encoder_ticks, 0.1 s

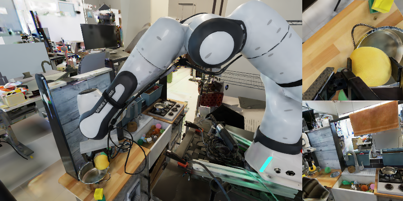R joints 36 54 -11 -90 20 140 48, 599 311 110, -6 5 -100, 56 83 0, 58. Camera 143 604 669, 49 -75 -44, -84 -54 0
2460,2668,1920,1025,2273,3645,2589,58

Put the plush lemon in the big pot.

2468,2778,1929,1188,2263,3588,2621,17
